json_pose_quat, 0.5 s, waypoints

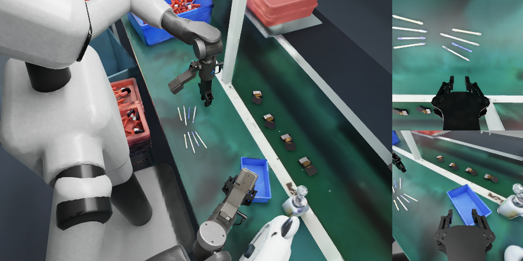R 365 -221 95, 70 51 -50, 59 -81 0, 48. L 396 151 56, 0 1 -100, 1 100 1, 29. Camera 128 -433 817, 20 51 -83, 93 -37 0
{"right": {"position": [0.365, -0.221, 0.095], "rotation": [0.155, -0.824, -0.267, -0.475], "gripper": 0.048}, "left": {"position": [0.396, 0.151, 0.056], "rotation": [0.002, 0.007, 1.000, 0.003], "gripper": 0.029}}

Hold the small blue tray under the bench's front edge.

{"right": {"position": [0.382, -0.202, 0.045], "rotation": [0.147, -0.823, -0.276, -0.474], "gripper": 0.047}, "left": {"position": [0.384, 0.152, 0.020], "rotation": [0.000, 0.004, 1.000, 0.002]}}
